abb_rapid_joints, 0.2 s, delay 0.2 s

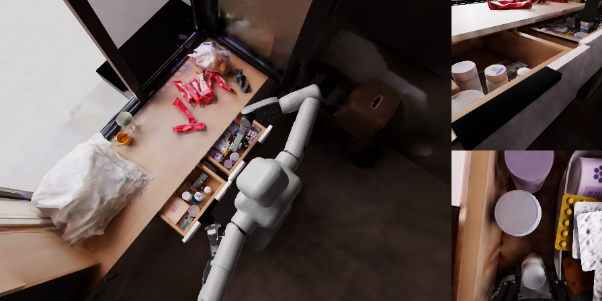R joints 107 74 -127 -127 27 34 53, 270 -195 108, -3 26 -97, 99 12 0, 31. L joints -55 108 146 -121 -20 -43 14, 133 241 75, 65 -59 -47, -67 -74 0, 0. Camera 62 206 1534, 17 -22 -96, -79 -61 0
T_ROB_R: MoveAbsJ [106.9,74.4,-126.7,-126.6,26.6,33.5,53.5], vmax, fine, tool0;
T_ROB_R: g_MoveTo 31.2;
T_ROB_L: MoveAbsJ [-55.1,108.2,146.1,-121.4,-20.4,-43.4,14.3], vmax, fine, tool0;
T_ROB_L: g_MoveTo 0.0;

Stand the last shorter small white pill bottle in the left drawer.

T_ROB_R: MoveAbsJ [111.0,76.5,-124.9,-128.6,27.0,35.8,58.7], vmax, fine, tool0;
T_ROB_R: g_MoveTo 18.4;
